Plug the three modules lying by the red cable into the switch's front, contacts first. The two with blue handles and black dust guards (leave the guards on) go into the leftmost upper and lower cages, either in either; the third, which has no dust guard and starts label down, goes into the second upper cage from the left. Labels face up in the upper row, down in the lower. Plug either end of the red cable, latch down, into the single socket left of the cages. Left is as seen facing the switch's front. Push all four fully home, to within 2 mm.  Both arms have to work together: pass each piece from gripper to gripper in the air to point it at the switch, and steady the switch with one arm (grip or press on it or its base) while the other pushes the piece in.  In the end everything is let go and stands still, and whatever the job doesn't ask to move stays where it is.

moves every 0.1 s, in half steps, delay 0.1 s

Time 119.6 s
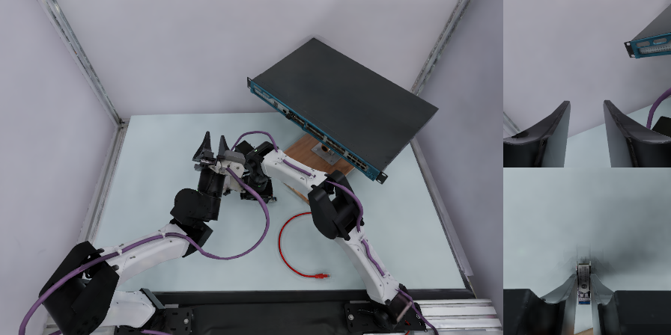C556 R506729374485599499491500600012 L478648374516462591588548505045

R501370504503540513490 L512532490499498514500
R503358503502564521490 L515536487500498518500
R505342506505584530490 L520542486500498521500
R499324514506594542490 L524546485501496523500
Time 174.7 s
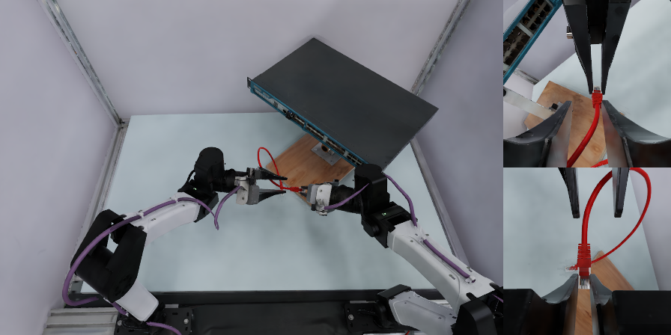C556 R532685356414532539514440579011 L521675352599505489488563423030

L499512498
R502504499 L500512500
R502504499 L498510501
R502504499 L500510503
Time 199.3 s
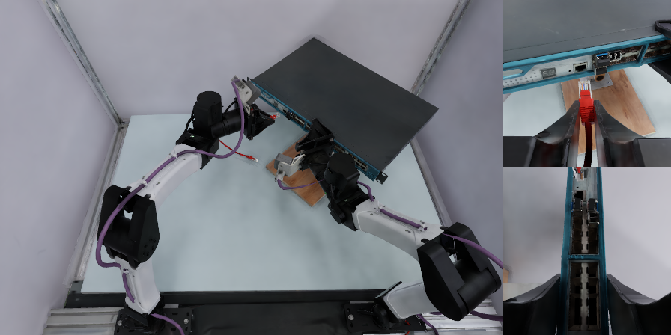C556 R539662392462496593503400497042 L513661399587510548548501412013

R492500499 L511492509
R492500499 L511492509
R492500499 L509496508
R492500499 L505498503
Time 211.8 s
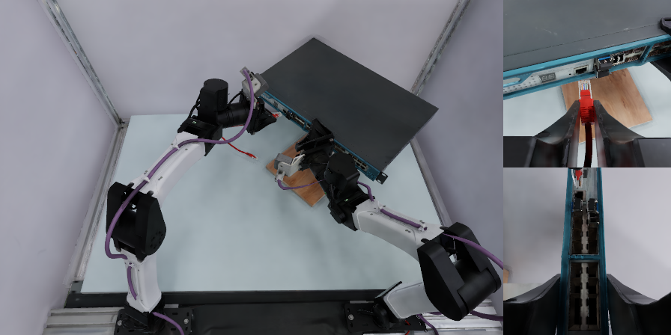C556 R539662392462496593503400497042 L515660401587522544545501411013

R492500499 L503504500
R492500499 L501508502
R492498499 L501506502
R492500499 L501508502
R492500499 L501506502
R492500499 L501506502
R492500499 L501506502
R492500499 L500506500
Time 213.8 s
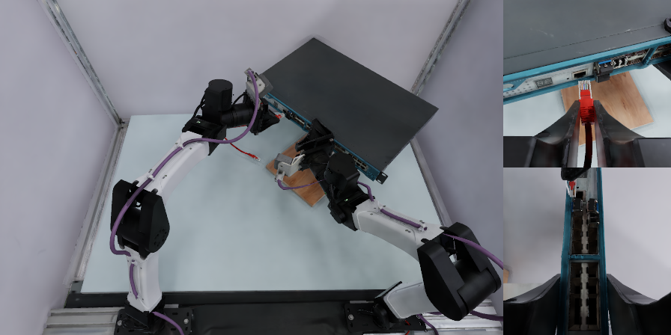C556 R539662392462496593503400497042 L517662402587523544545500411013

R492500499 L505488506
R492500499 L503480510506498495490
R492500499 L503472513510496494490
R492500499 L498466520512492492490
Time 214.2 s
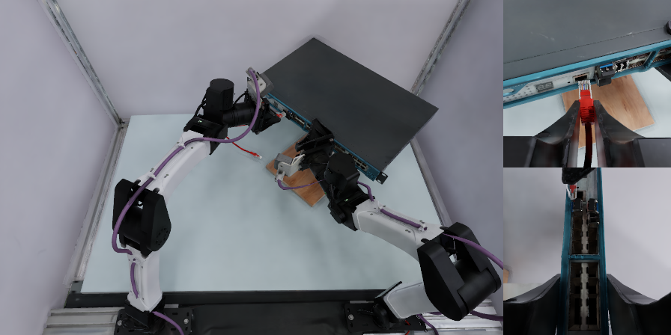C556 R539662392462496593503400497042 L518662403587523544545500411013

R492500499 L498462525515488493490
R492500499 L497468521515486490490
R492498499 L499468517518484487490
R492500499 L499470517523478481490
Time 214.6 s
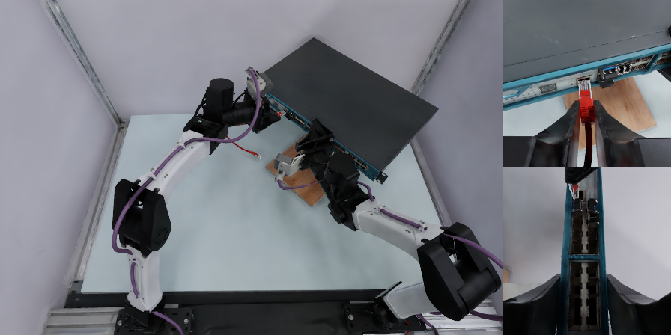C556 R539662392462496593503400497042 L518662403587522545546501411013

R492500499 L500472516527472477490
R492498499 L499472514528466474490
R492500499 L499470514529464473490
R492500499 L500468513528464471490
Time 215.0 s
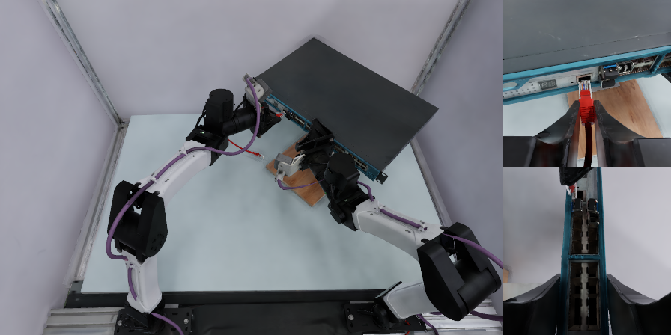C556 R539662392462496593503400497042 L518663403583512555555503416013

R492500499 L499468511528466471490
R492500499 L498466513526468472490
R492498499 L498466513525470474490
R492500499 L501470510520478480490
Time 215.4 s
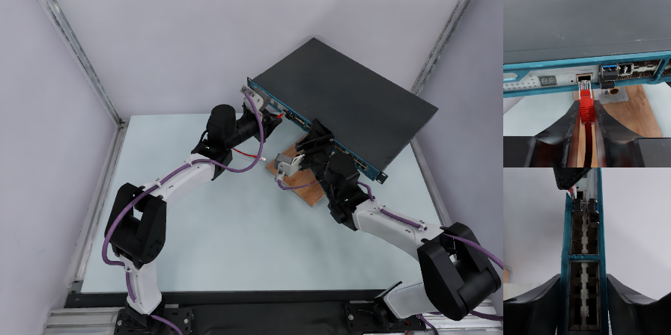C556 R539662392462496593503400497042 L519664403578502563562505422013

R492500499 L501474507515484484490
R492498499 L504478505511490488490
R493500498 L508484504508494491490
R493498498 L508484504508494491490
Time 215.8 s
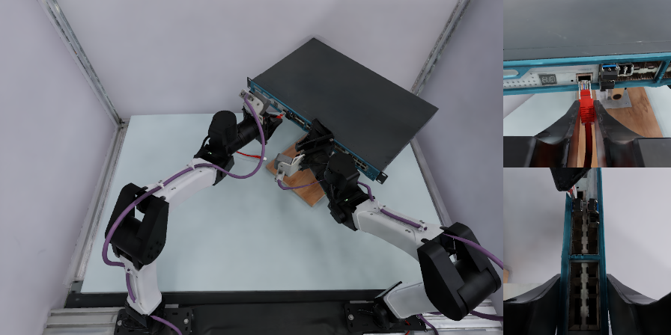C556 R539662392462496593503400497042 L519664403576498565565505424013

R492500499 L508484504508494491490
R492500499 L507484505508494491490
R492500499 L508484504508494491490
R492500499 L508482504508494491490
R492500499 L508484504508494491490
R492500499 L508484504508494491490
R493500498 L508482504508494491490
R493498498 L507482505508494491490
R493500498 L507482505508494491490
R492500499 L508482504509494492490
R492500499 L508482504509494492490
R492498499 L508482504508494491490
R494500500 L500488497506496495490
R493500498 L492492491505498496490
R492500499 L484496485502498499490
R492500499 L479500478500500500490
R492498499 L479500478
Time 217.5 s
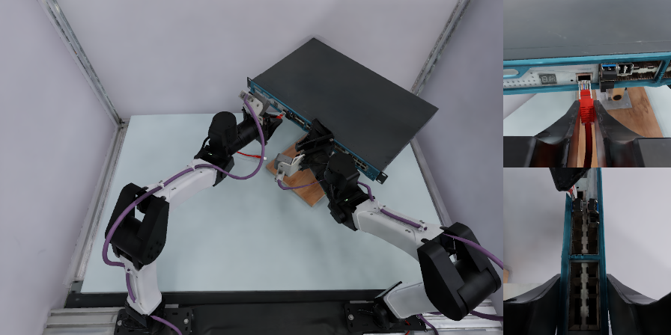C556 R539662392462496593503400497042 L519664402576497565565505424013

R492500499 L477496483491510508490
R492500499 L477488485488518513490
R492500499 L477474485484526519490
R492498499 L473454489486530520490
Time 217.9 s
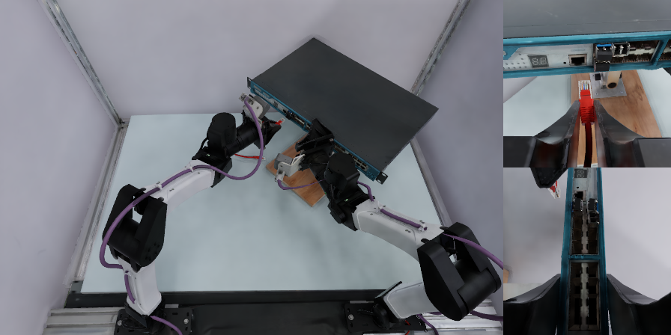C556 R539662392462496593503400497042 L517667401579507561561502421013

R492500499 L474456485484534521490
R492500499 L478474480480538522490
R492500499 L485504479481530518490
R492498499 L492530481482520516490
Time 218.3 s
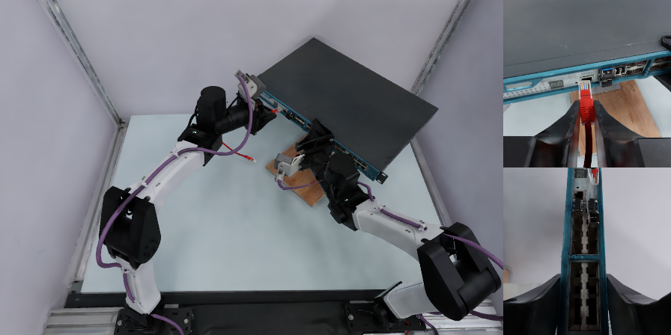C556 R539662392462496593503400497042 L514656401585513552551504414013

R492500499 L494546481483512511490
R492500499 L495534488490508506490
R492500499 L495516494495506504490
R492500499 L496506495498506501490
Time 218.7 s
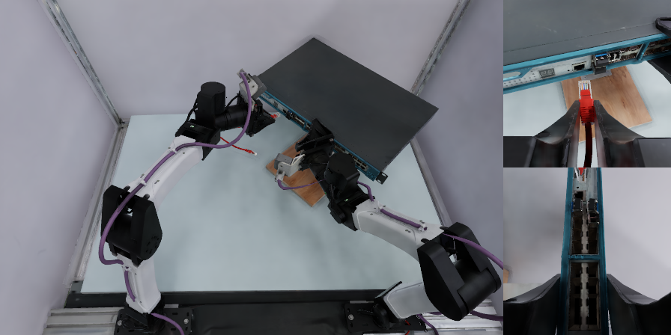C556 R539662392462496593503400497042 L514660399587521546546501411013

R493498498 L496506498
R492500499 L496502501
R492500499 L495500504
R492500499 L495498504
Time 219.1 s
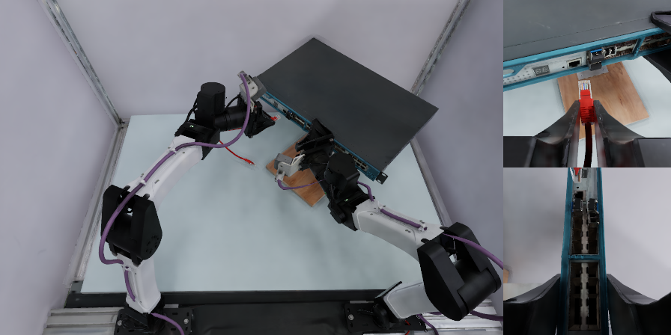C556 R539662392462496593503400497042 L514661398587522544545500410013

R492500499
R493500498
R493498498
R492500499
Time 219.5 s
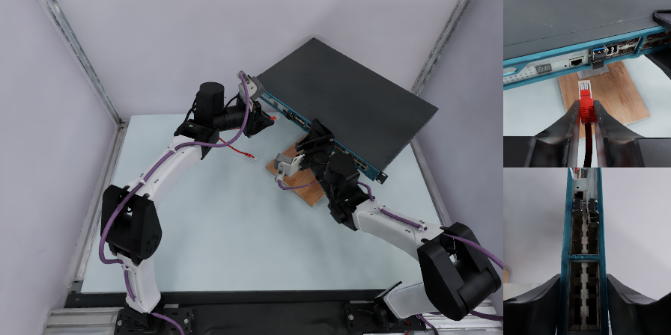C556 R539662392462496593503400497042 L513661399587522544545500410013

R492500499
R492500499
R493500498
R493498498
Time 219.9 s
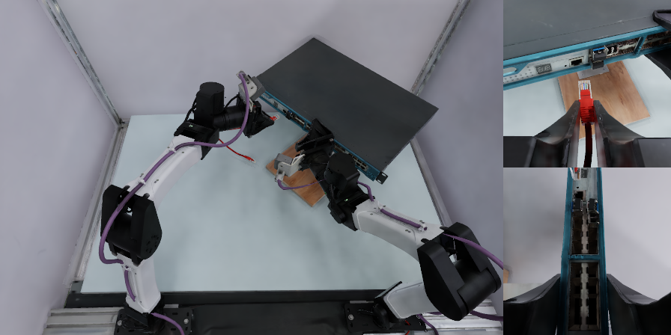C556 R539662392462496593503400497042 L513661399587522544545500410013

R492500499
R492500499
R492498499
R493500498
R493500498
R493500498
R492500499500496500528 L496500495
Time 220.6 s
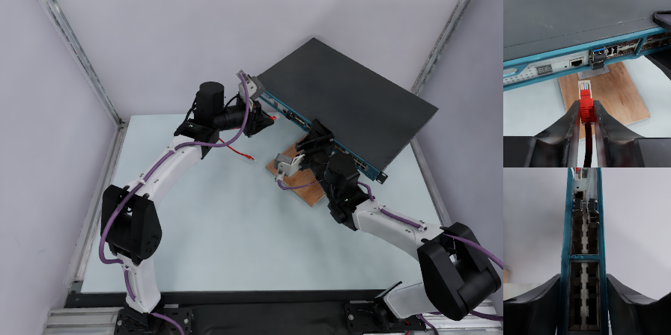C556 R539662392462496593503400497042 L513661399587521544545500410013

R492498499500496500528 L492500491
R480500486500496500524 L482500481
R477502473 L472500474
R468504462 L461496454497500497490
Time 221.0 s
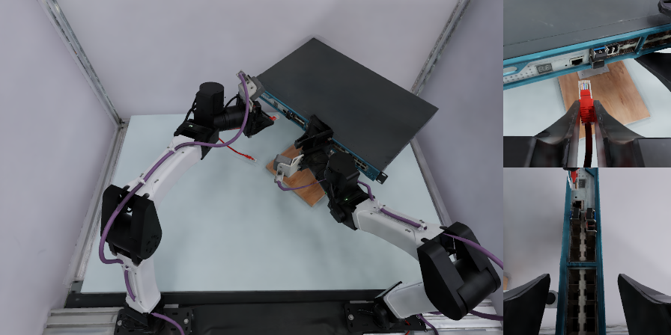C556 R535661391457496590504400497069 L512663398587523544545499411013

R467502455 L457474440496502493490
R490494454510504505464 L482446432483508477490
R511488454518500509464 L510430431469514466490
R533478456529492512474 L538430436445518457490
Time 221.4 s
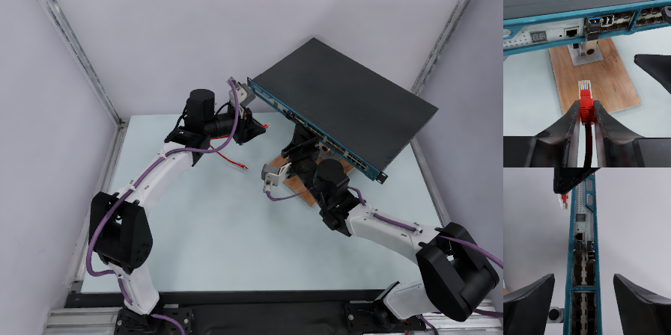C556 R527661385452494587504400496048 L507662393588523542545493411013

R536464456537480513500 L553440439424520454490
R529452454543472513500 L554436443414522455490
R524446448546468514500 L550448445405522460490
R517450436545466509500 L544464444406524467490
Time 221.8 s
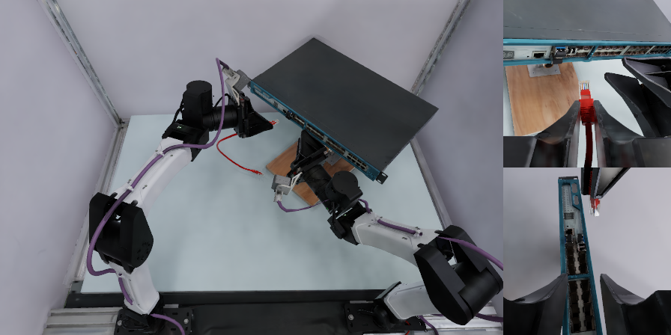C556 R531659381443478579512402481034 L513651387595514529532454417013

R517458430542468506500 L542468444409524473490
R518464438538474505500 L538468446418522478490
R517464446534478503500 L537470451425522482490
R501466467525486502500 L532476454437518488490
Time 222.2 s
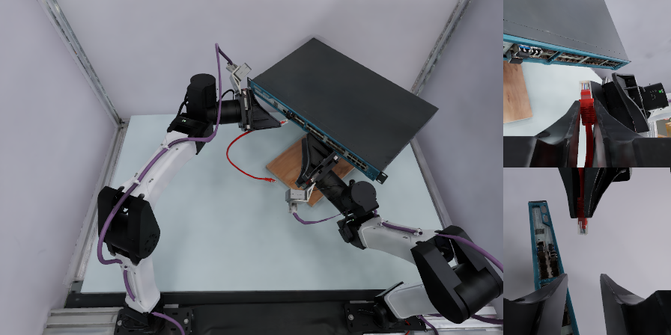C556 R532654374432464564517407467034 L517647383598510519520426435013

R490480488514492501500 L529480460444516490490
R490498501 L523490468459512495490
R496504508 L516496476472510498490
R502504506498506501500 L513498481483508499490
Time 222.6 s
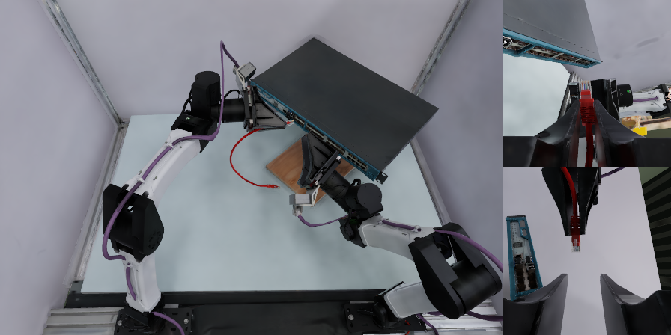C556 R531649372428458555520411459034 L520643380599508511512413452013

R505504503497506503500 L510502484487506500490
R507504505497506503500 L510504484490506501490
R505506506497508503500 L508504485490504501490
R505506506497508503500 L508506488493504501490
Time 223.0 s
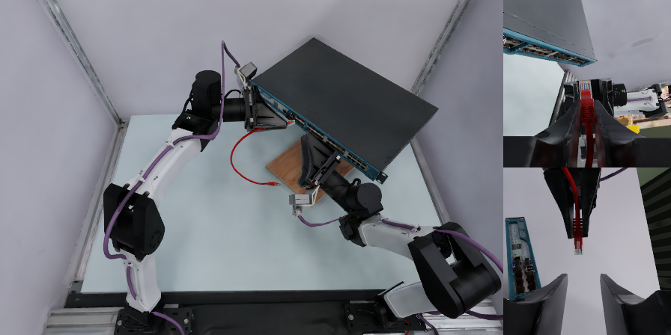C556 R531649371428458555520411459034 L521643379599508509511411455013

R508506506497508503500 L505506490493502501490
R509506508497506503500 L502506496
R508506506496506501500 L499504498
R505506503 L500504500
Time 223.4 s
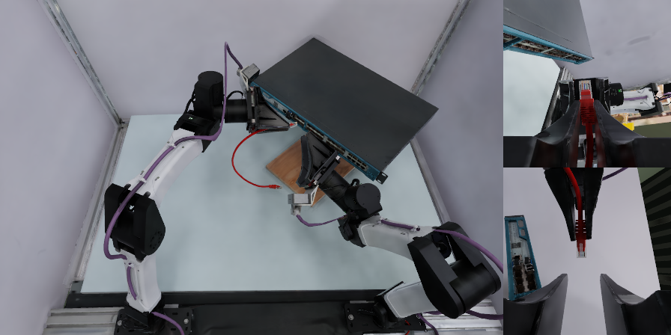C556 R531649372429457557521411459034 L522643378599508508511410457013

R504506502 L500504500
R500506500 L500504500
R499506498
R499506498 L500504500
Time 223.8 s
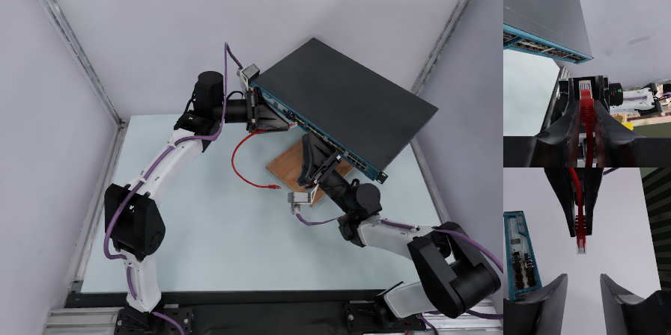C556 R531649372431457558520411459034 L522643378599508508511410458013

R499506498 L500504500
R499502496
R499502496
R499500496
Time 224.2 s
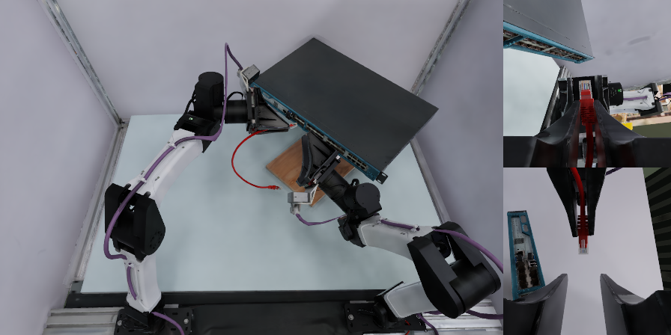C556 R531650373430459559520410460034 L521644378599509508511410458013

R499496496
R499494496
R499496496
hold
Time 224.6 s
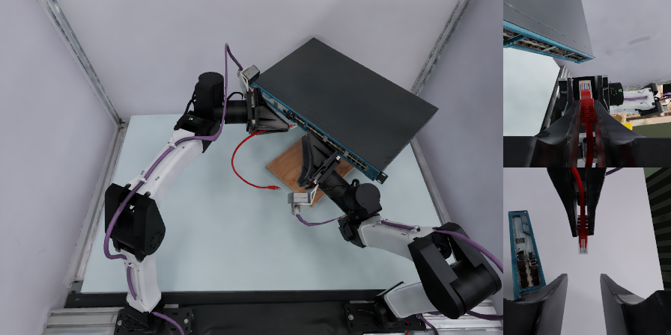C556 R531650372430458558520411460034 L521644378599509508511410458013

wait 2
R488494508
R477490517
R469486526
R469482534
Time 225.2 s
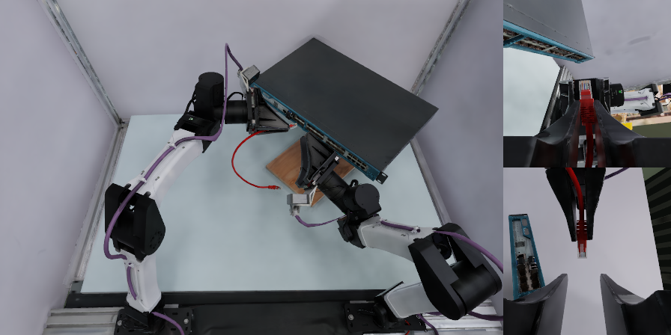C556 R529649372429458557520411460034 L522644378599509508511410458013

R474486538498502501500
R479490534
R483492530
R485490529
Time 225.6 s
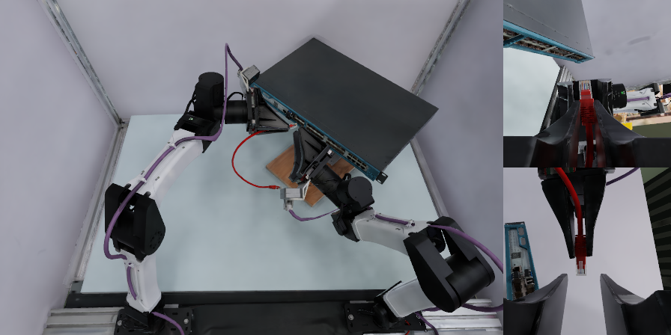C556 R525647375429458556521411460034 L522644378599509508511410458013

R486492527
R485492529
R485490529
R488492526
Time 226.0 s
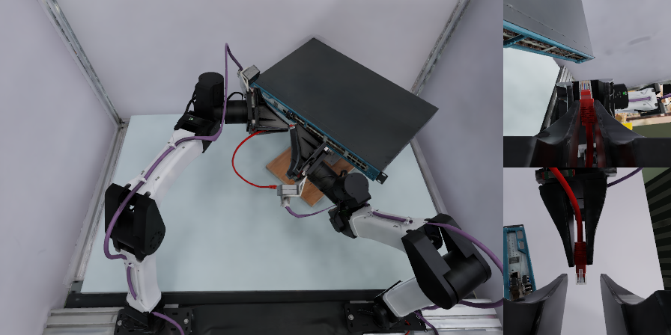C556 R524646376429458556521411460034 L522644378599509508511410458013

R494494521
R496496517
R497498515
R497496515
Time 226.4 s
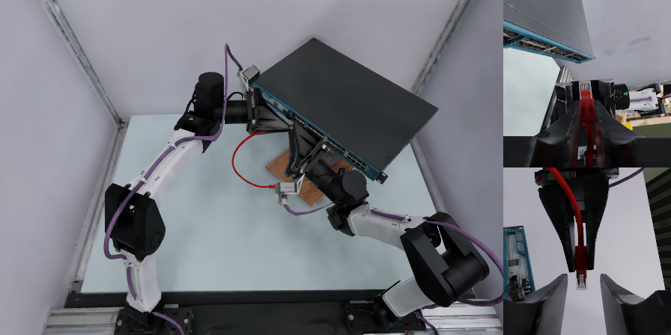C556 R523646377429459557520410460034 L522644378599509508511410458013

R497496515
R499496514
R498498510
R501500504
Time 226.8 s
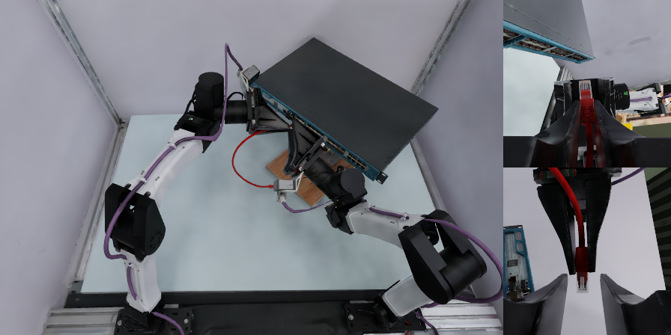C556 R522646379429459558520410460034 L522644378599509508511410458013

hold
hold
hold
R500500500500500500466
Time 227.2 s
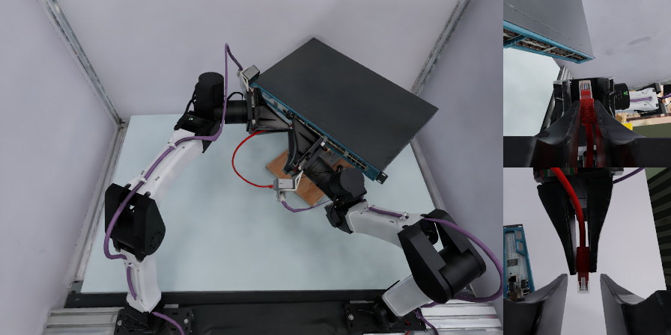C556 R523646379430459558520410460034 L522644378599509508511410458013

R500500500500500500466
R500500500500500500477
R500498500500500500490
R500500500500500500490
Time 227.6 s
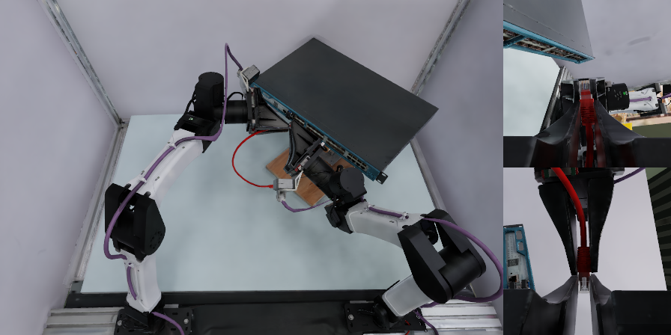C556 R522646379430459558520410461011 L522644378599508508511410458013

R500498500500500500490
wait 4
L500498500503500500518
L500498500503500500518
L500500500503500500516
L499498498
R500496497
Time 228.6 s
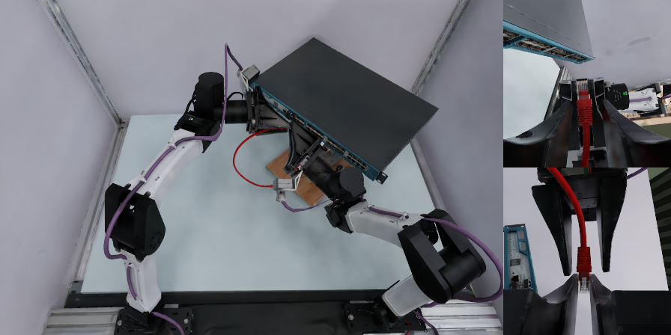C556 R522646379429460558520410461011 L522644378599508508511410458030

R500496497
R500496497
R500496497 L492492512
R500496497 L487486524
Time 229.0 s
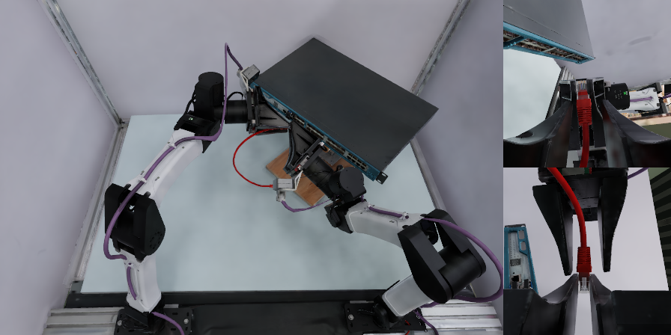C556 R522646380429460558520410461011 L522644378599508508511410457030

R500496497 L480478538
R500496497 L478480548
R500508500 L468496546494490500500
R498516501495498497490 L462512535493478498500
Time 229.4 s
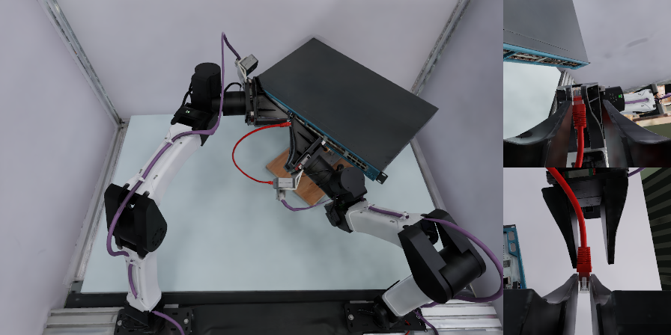C556 R523644379430457557521411458011 L520637380599507509510412453030

R498514501 L463524521492472496500
R500512500 L466508513495468494500
R502508499 L468480514502468490500
R502508499 L473472518505476490500
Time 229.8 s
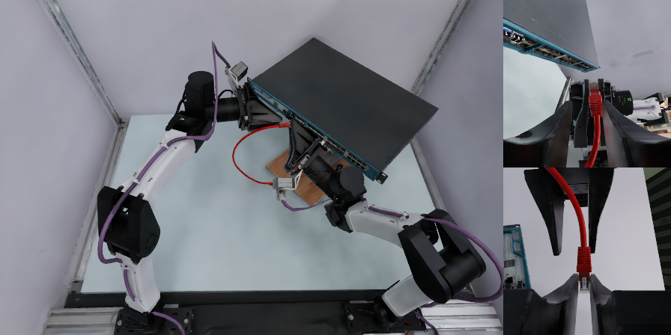C556 R522645379430458558520411460011 L516642381598507521516411457030

R502506499 L474478522504476492500
R502504499 L475492524501476492500
L473502523496474493500
L473498520498474494500
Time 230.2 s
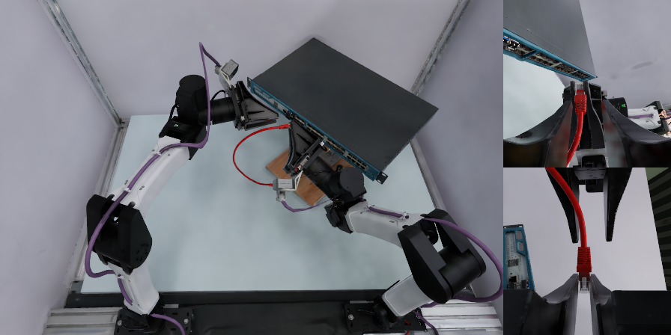C556 R522646379429459558520410461011 L514640381596504529517412456030

L477490522499480493500
L481490521499486496500
L486496520497490497500
L488504520495494497500
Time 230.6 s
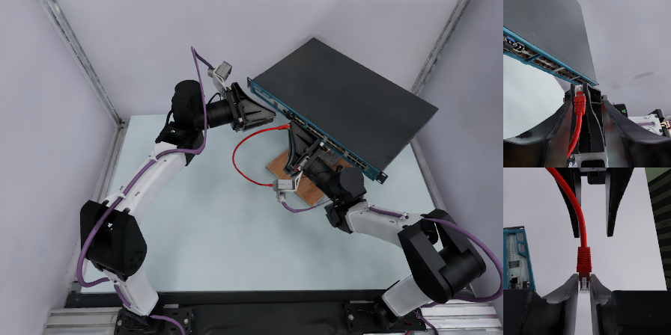C556 R522646379429459557520410461011 L512638381594502535518413455030

L489504518495494497500
L489504518495494497500
L490506516494496500500
L495508512
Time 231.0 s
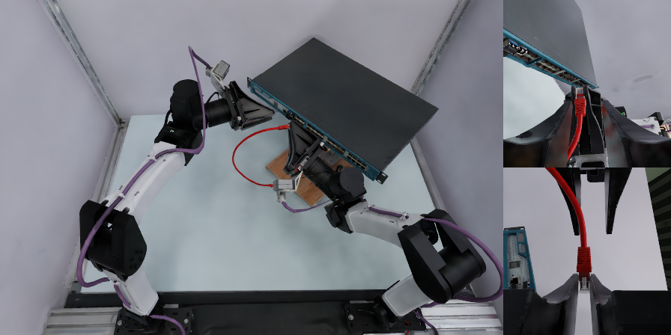C556 R522646379429459557520410461011 L511637383593501537518412456030

L501510507
L504508505
L504508505
L504508505
